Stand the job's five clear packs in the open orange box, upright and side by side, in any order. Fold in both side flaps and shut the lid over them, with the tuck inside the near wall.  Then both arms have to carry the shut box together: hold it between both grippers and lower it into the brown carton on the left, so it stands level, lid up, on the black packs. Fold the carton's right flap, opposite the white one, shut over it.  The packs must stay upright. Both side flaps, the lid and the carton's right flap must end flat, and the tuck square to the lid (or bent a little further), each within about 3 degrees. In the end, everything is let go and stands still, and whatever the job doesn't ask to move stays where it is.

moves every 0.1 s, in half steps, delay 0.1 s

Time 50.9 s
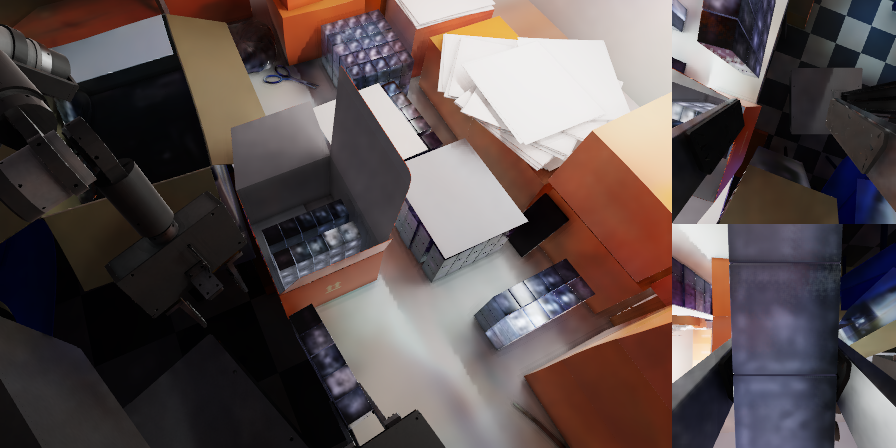C563 R500685267449538577416500445043e540658141 L457662298524594475429500430069e386594359

R387496571500480500490
R390496580503482497490
R390496580504484499490e493550634
R436496544503490500490e486538576
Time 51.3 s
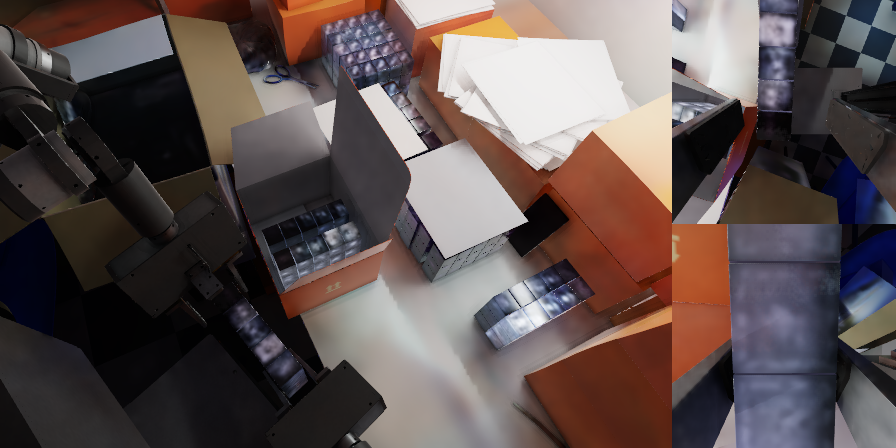C563 R474685282437538568427500432043e544665164 L457662298524594475429500430069e386594359

R483498509
hold
hold
hold
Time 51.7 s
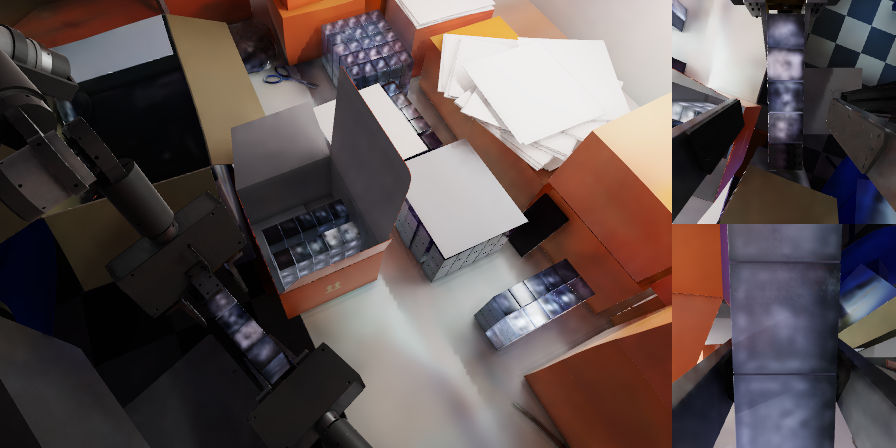C563 R469685285435537566429500430043e543669172 L457662298524594475429500430069e386594359

hold
L499530501500502500491
L497560500499502499491
L499562499499500499490
L500556500500500500492
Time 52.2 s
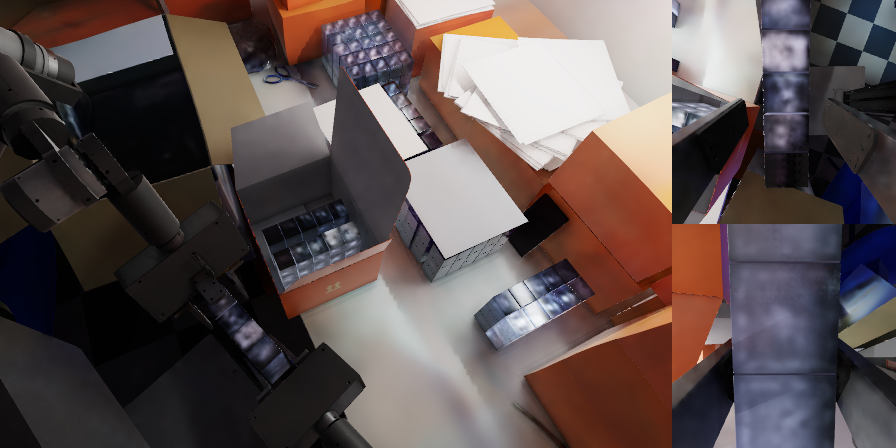C563 R469685285435537566429500430043e543670172 L456670298524594475428500430059e387597361

Re493512501 L500532500500500500473
Re493512501 L500508500500500500475
L500500500500500500488
L500500500500500500488
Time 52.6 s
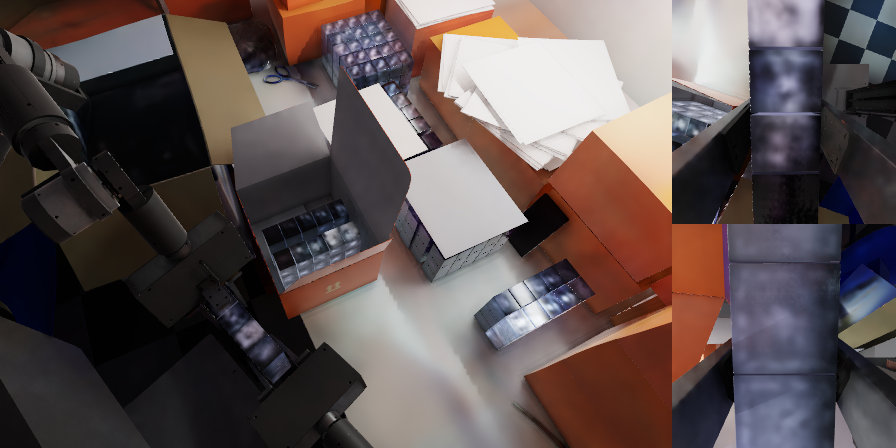C563 R470685285435537566429500430043e542671172 L456677298524594475429500430043e388599362

L500500500500500500488
hold
hold
hold
hold
